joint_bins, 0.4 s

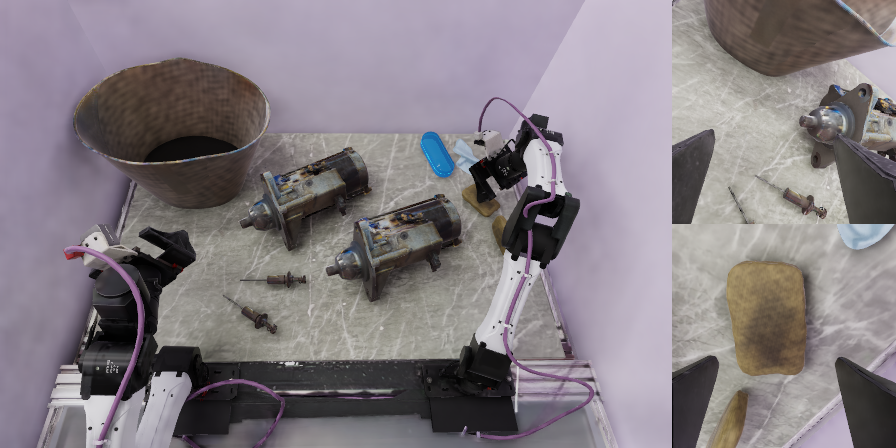R joints -19 138 125 -63 -19 -52, 488 -444 64, 33 22 -92, 58 -81 1, 88. L joints -2 19 44 -40 -15 -36, 196 320 277, 95 22 -24, 32 -80 51, 88. Camera -165 20 960, 52 -3 -86, -1 -100 3

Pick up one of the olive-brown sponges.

128 126 124 131 128 128 255 128 128 128 128 128 128 255
